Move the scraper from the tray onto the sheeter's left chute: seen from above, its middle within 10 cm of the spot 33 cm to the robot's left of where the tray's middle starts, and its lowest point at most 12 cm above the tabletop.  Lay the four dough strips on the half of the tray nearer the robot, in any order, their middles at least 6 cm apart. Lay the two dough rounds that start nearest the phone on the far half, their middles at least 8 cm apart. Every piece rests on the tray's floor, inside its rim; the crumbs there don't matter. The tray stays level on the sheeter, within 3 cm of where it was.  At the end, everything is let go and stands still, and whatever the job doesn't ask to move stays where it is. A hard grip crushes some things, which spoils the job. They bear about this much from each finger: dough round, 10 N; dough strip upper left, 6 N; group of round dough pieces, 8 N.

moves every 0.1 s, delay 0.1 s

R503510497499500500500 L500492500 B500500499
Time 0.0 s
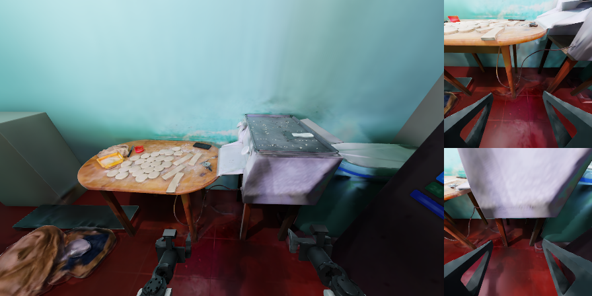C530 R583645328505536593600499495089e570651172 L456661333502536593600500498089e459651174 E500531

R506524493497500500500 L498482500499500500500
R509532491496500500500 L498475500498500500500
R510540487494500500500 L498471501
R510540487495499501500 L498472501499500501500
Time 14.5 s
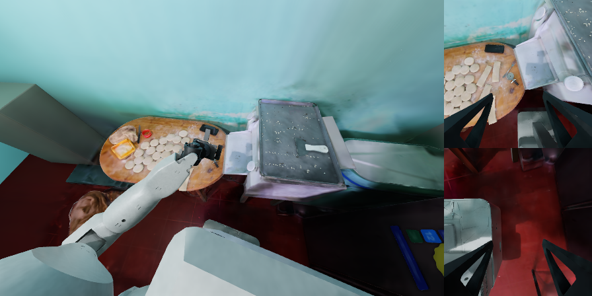C558 R597793190512594533594500466089e552644147 L484643338523576560594499465089e394636238 E518558

B519505493
B519505493
B519505493
B519505493
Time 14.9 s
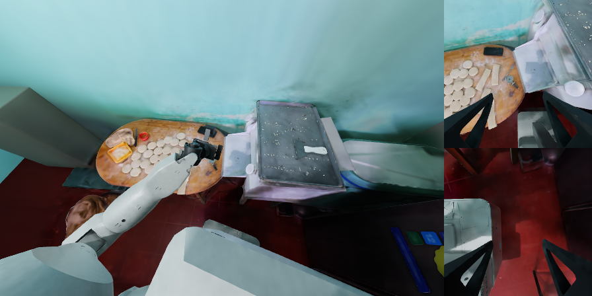C558 R603789192512594533594500466089e557639149 L490639340523576560594499465089e400632240 E518558

B520505493
B520504493
B520504493
B519504493
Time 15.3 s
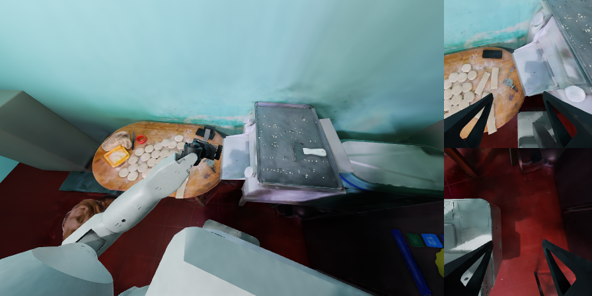C558 R603789191512594533594500466089e557639148 L489639339523576560594499466089e399632238 E518558

B519504493
B519504493
B519504494
B520504494
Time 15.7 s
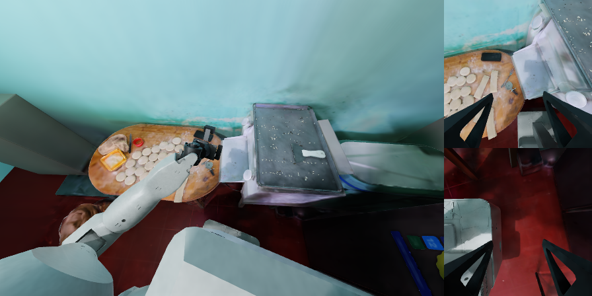C558 R602791194512594533594500466089e557642150 L488642342523576560594499466089e399634241 E518558

B520503493
B520503493
B520503493
B520504493
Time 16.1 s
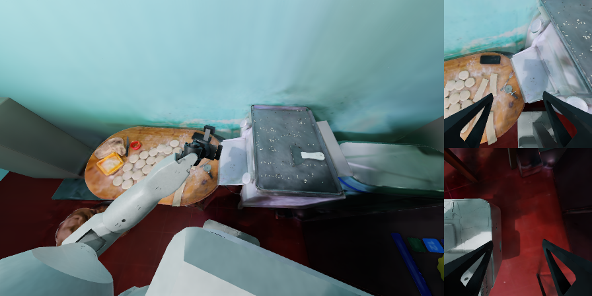C558 R597792190513594533594500465089e551643148 L486643340524576560593499464089e395635241 E518558

B519504493
B519504493
B514503496
B510501498
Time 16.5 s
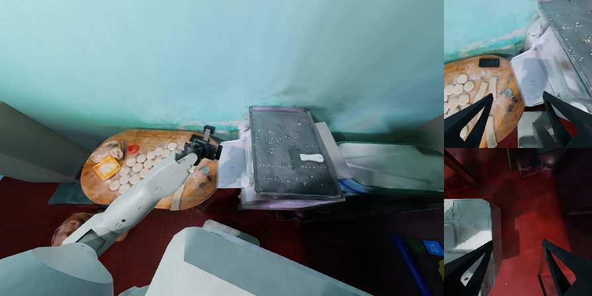C559 R599789189512594533594500465089e553640146 L487640338523576560594499465089e396632239 E518558

B506500499
hold
hold
hold
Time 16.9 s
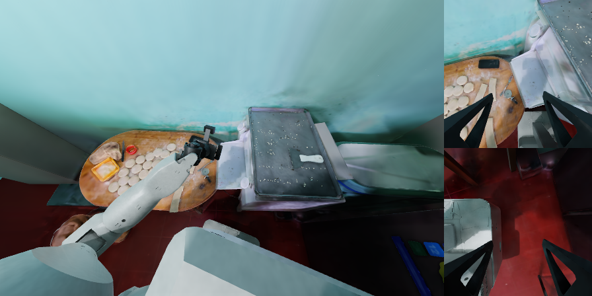C559 R601794190512594533594500466089e556644147 L487644338523576560594499466089e398637238 E518558

hold
L511499500500502500483
L523499500500504500483
L532498501500505500492
L534496503501506500500
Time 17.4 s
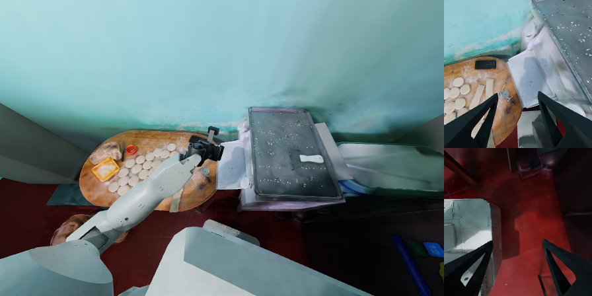C559 R601794190512594533594500466089e556644147 L493645337525577559593499462071e400637240 E518558

R501496502e498499495 L537494503501507499500e512504527
R501497505e497501491 L536493503501508498500e510505531
Re498503494 L535495504501508499500
R499504494e498504496 L534499504501509500500
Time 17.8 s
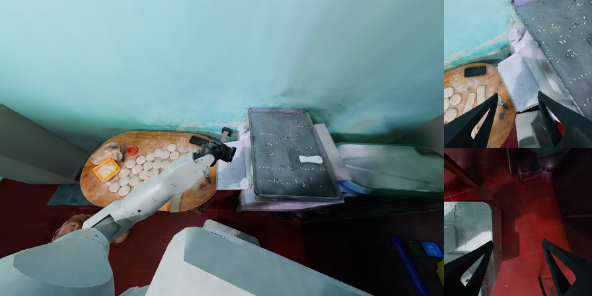C558 R598789194512593534594500466089e552640150 L504640339532576557588499452071e401633253 E518558

R500502496e498503494 L535500504501510499500e501494542
Re498503494 L534498505502510499500e501492543
Re498503494 L532497507502509500500
Re498503494 L534496507502509499500
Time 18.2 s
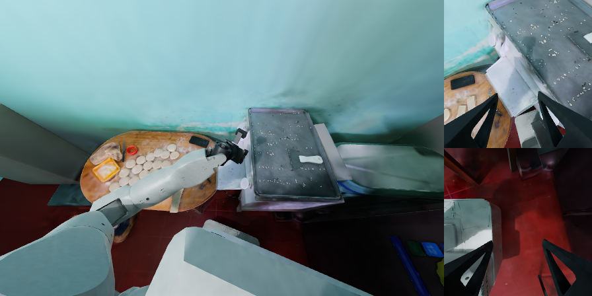C558 R597790192512594533594500466089e552640151 L519641338540576551580498440071e403630266 E518558

Re498503494 L537497504501511499500e510492540
Re498503495 L538499500501512499500e507487544
Re497503495 L537497505502512499500e508485546
Re497503495 L536495510503512499500e512486544
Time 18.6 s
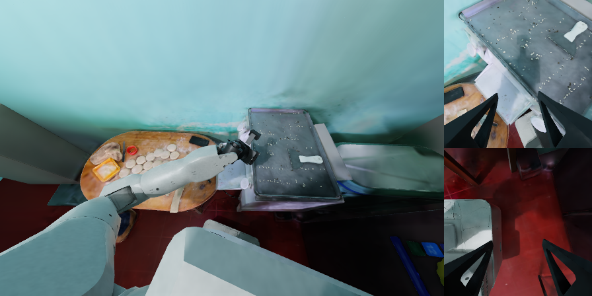C558 R597790192512594533594500466089e552640150 L533642336549576544569497428071e407627278 E518558

Re497503495 L538495509502512499500e516487542
Re497503495 L539496506502513499500e518487540
Re497503495 L538495507502512499500
Re497503495 L539494506502512498500
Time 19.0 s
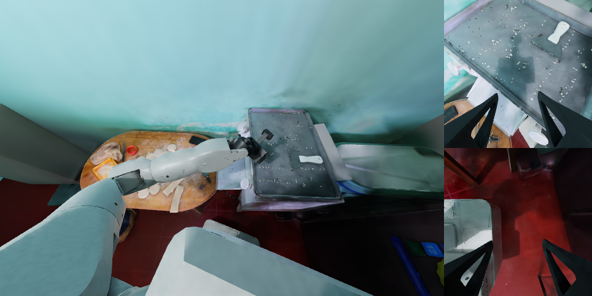C558 R597790192512594533594500466089e552640150 L547642337556575535555498416071e412621291 E518558

Re497503495 L540496503502512498500e521483538
Re498503495 L539498501501512499500e521478540
Re498503495 L541495504501512498500e524477540
Re498503495 L543493508502513498500e529477539
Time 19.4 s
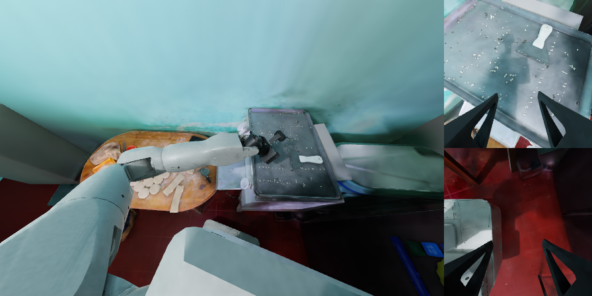C558 R597790192512594533594500466089e552640150 L561643335562574524539497408071e422613304 E518558

Re497503495 L545492507503513498500e532477537
Re497503495 L545494504503512498500e533478533
Re498503495 L544493504502511498500
Re498503495 L542492504502511498500
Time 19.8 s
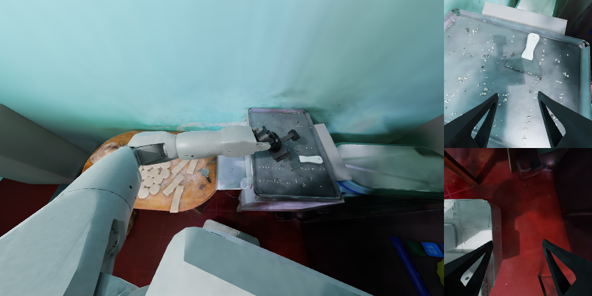C558 R597790192512594533594500466089e552640150 L577643336567573514522498402071e433605315 E518558

Re498503495 L541493503502510498500
Re498503495 L540499500501510499500e535480522
Re498503495 L541497499501509499500e537479521
Re498503495 L541495501501509499500
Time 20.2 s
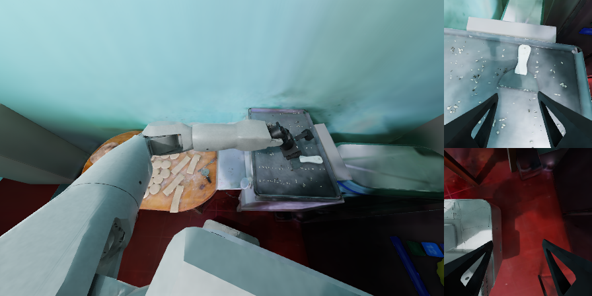C558 R597790192512594533594500466089e552640150 L589643336568573506510498401071e444599320 E518558

Re497503495 L543491503502508498500
Re497503495 L542496500502508498500
Re498503495 L539503496501507499500
Re498503495 L535505496500505499500
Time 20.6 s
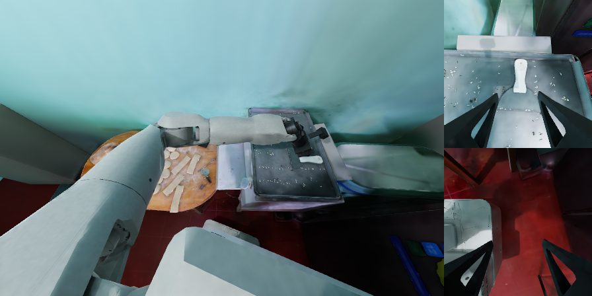C558 R597790192512594533594500466089e552640150 L604641337570571499499500400071e458593324 E518558

Re498503495 L526503497500504499500
Re497503495 L521504498e520495503
Re497503495 L518505499e518496503
Re498503495 L516504501
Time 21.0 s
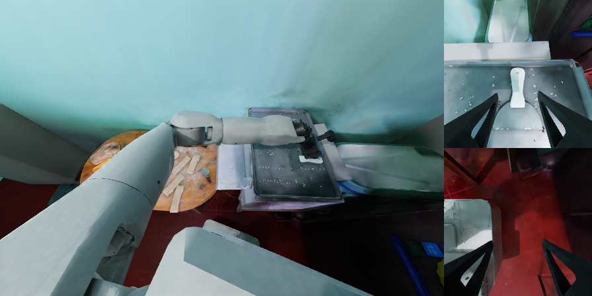C558 R597790192512594533594500466089e552640150 L614645336570572496495499400071e469592324 E518558

Re498503495 L514503498
Re498503495 L510502496
Re497503495 L505505497
Re498503495 L503508498
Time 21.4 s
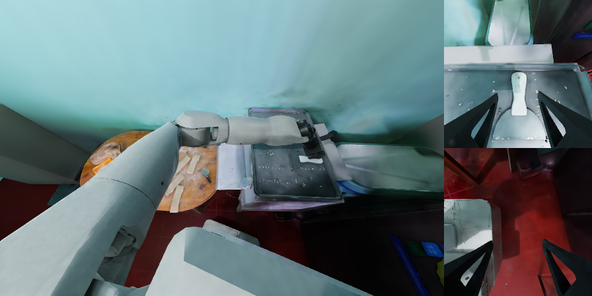C558 R597790192512594533594500466089e552640150 L617645336570571496495500400071e472591323 E518558

Re498503495 L503509499
Re498503495 L504509498
Re497503495 L504509496
Re497503495 L503507496
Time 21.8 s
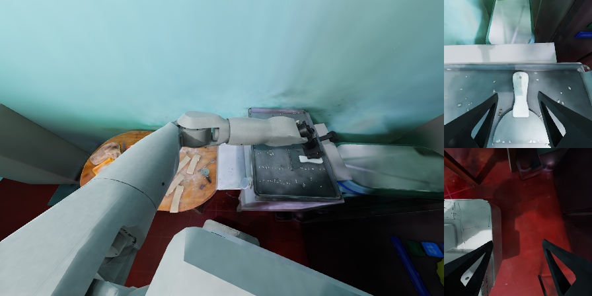C558 R597790192512594533594500466089e552640150 L618647337570571497495500400071e473592323 E518558

Re498503495 L502504497
Re498503495 L502502498
Re498503495 L502501498
Re498503495 L502501498
Re498503495 L502501498
Re497503495 L502501498
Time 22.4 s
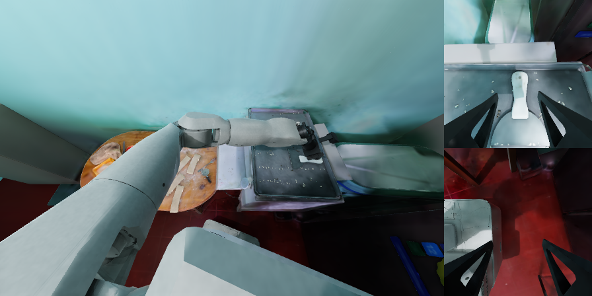C558 R597790192512594533594500466089e552640150 L618648336570571496495500400071e473592322 E518558

Re497503495
Re498503495
Re498503495
Re497503495
Re498503495
Re498503495
Re498503495
Re497503495
Re497503495
Re498503495
L502511499
L505521498
